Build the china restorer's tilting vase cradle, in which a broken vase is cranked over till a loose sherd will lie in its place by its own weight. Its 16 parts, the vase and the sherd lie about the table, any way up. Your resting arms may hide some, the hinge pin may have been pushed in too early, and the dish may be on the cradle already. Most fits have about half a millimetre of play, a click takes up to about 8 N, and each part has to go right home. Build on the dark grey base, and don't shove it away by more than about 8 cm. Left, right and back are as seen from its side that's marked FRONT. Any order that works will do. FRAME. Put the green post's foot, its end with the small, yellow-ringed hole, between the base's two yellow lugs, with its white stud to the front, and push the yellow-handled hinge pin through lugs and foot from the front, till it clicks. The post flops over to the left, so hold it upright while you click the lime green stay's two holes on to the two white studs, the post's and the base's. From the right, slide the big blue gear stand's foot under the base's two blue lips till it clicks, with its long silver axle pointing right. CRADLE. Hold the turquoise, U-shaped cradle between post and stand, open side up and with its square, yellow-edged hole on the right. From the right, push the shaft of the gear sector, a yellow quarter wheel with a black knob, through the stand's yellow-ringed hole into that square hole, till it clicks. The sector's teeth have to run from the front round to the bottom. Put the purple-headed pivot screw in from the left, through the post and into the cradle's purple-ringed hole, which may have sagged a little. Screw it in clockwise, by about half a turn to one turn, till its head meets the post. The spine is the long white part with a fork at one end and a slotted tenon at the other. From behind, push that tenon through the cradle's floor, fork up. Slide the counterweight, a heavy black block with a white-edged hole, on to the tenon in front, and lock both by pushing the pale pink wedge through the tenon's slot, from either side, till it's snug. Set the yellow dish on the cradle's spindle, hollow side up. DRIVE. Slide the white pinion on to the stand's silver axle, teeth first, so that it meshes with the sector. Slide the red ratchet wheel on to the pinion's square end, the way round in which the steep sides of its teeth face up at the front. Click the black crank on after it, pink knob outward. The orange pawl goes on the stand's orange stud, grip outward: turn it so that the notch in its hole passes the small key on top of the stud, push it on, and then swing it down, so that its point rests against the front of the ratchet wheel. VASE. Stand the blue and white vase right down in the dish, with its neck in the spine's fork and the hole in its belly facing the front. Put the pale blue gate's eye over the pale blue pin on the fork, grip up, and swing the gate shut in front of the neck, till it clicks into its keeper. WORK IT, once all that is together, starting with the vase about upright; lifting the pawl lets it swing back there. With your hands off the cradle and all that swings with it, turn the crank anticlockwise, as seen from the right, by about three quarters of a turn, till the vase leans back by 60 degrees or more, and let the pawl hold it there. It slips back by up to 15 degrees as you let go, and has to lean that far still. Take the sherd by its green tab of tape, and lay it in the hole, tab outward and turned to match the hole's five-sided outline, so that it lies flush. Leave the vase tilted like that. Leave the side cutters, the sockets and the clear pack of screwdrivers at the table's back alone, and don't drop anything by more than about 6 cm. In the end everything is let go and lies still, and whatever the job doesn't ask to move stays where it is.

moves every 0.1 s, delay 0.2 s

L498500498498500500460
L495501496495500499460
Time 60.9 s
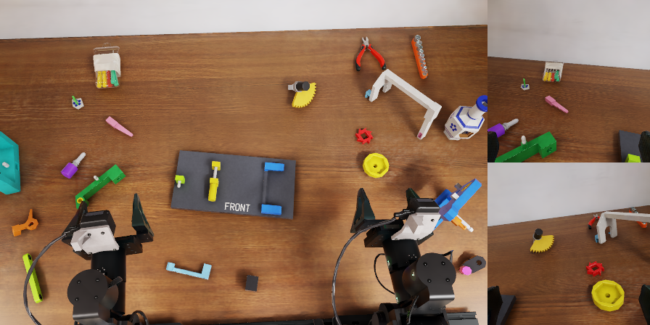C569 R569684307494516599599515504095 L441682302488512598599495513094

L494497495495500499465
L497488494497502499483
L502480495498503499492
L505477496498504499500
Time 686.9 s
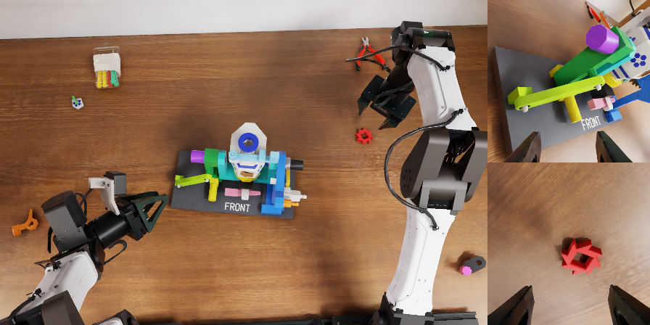C569 R576713358487599492578505438052 L461703310572533561563432463038

R502509494496501497500
R501507495497500498500
R500505496
R499502498
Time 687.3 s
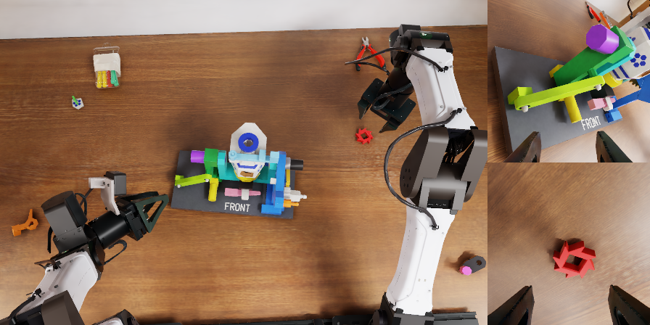C569 R577715357489599489578502437052 L461703310572533561563432463038

R498501500
R498500500
R498500500
R498500500
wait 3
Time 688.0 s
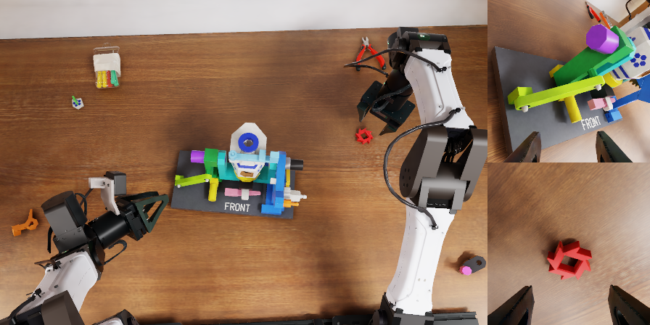C569 R577716356490599488578500437052 L461703310572533561563432463038

hold
R499505500
R499511500499500501500
R499513499
R499514499
R498513498
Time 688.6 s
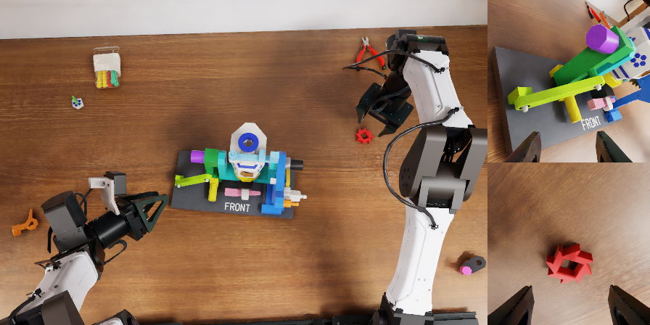C569 R577718356490599487578500437052 L461703310572533561563432463038

R497511498
R498506499
R498505500
R499506501
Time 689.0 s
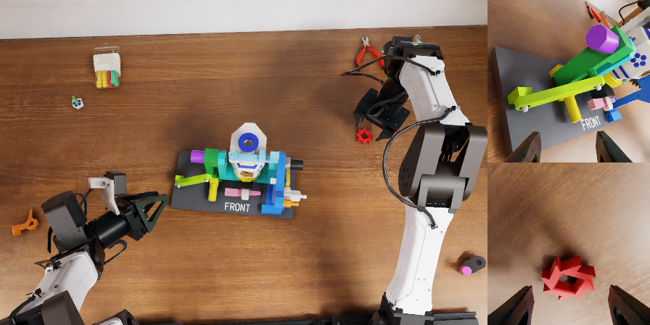C569 R577722355490599486578499437052 L461703310572533561563432463038

R500505500
R499504500
R499505500
R499505500
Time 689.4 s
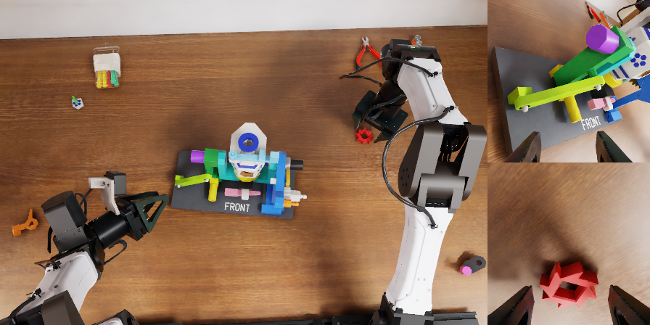C569 R577724355490599487578499437052 L461703310572533561563432463038

R499505499
R499503500
hold
hold
